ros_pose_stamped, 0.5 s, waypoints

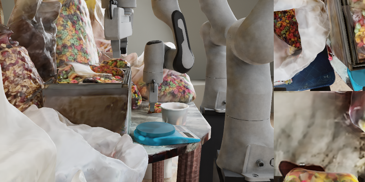R 292 -247 22, 4 0 -100, 13 -99 0, 78. L 332 310 312, -2 -1 -100, -1 -100 1, 78. Camera 184 1150 386, 12 -97 -21, -99 -12 0
right_pose: {position: {x: 0.2919, y: -0.2475, z: 0.0220}, orientation: {x: -0.998, y: -0.064, z: -0.020, w: 0.000}}
right_gripper: {position: 0.0780}
left_pose: {position: {x: 0.3316, y: 0.3098, z: 0.3116}, orientation: {x: 1.000, y: -0.006, z: -0.009, w: 0.005}}
left_gripper: {position: 0.0779}

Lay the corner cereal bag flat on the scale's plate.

right_pose: {position: {x: 0.2900, y: -0.2480, z: 0.0348}, orientation: {x: -0.998, y: -0.064, z: -0.021, w: 0.003}}
